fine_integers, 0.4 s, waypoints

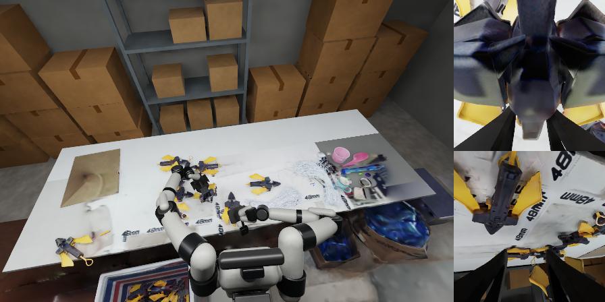R 322 26 152, 45 34 -82, -41 90 15, 42. L 471 183 156, -21 -24 -95, -45 88 -13, 32. Camera -109 60 1234, 63 -2 -77, -7 -100 -2
32246,2593,15157,-4820,25337,3585,4204,47118,18268,15643,6442,-27927,2774,3230

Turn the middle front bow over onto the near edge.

33504,2723,21124,-8205,22067,5744,4265,43145,15054,21767,9235,-23159,5326,1486
